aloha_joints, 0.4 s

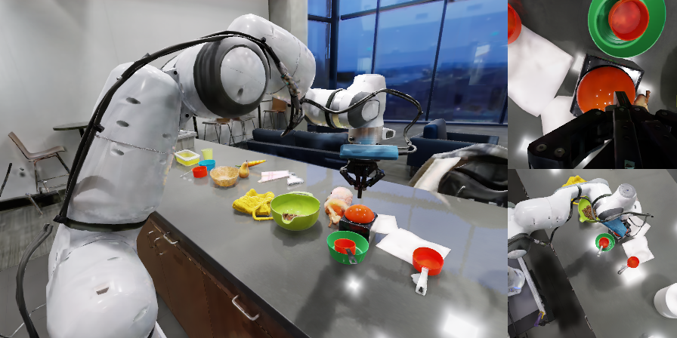R joints -5 25 -3 -89 2 115 -32, 683 -80 178, 1 1 -100, -40 92 0, 0. Camera -22 -364 526, 64 69 -33, 72 -70 -7
[-0.080, 0.444, -0.049, -1.550, 0.041, 2.008, -0.559, 0.00]

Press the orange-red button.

[-0.056, 0.596, -0.059, -1.373, 0.037, 1.963, -0.444, 0.00]
